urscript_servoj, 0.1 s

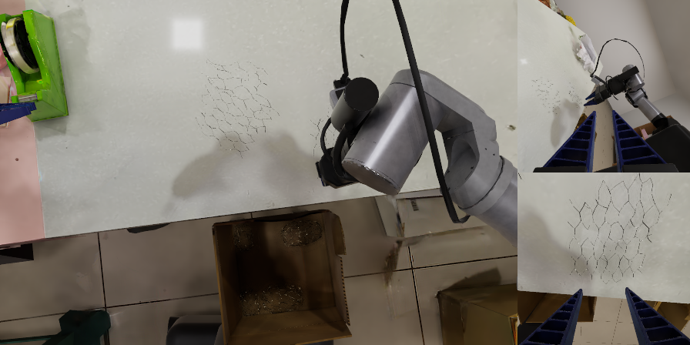R joints -66 -52 51 -99 -76 98 -47, 364 -177 39, 0 0 -100, 26 -97 0, 57. L joints -32 49 17 -58 126 99 108, 423 255 234, 26 -97 0, -41 -11 90, 23. Camera 287 -11 849, 9 -2 -100, 0 -100 2
servoj([-1.1573, -0.9000, 0.8885, -1.7362, -1.3317, 1.7035, -0.8140]) # right
rq_move(115) # right
servoj([-0.5631, 0.8484, 0.2889, -1.0128, 2.1968, 1.7357, 1.8802]) # left
rq_move(198) # left

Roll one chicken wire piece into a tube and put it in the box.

servoj([-1.1562, -0.9203, 0.9386, -1.7356, -1.3361, 1.6503, -0.8177]) # right
rq_move(117) # right
rq_move(202) # left
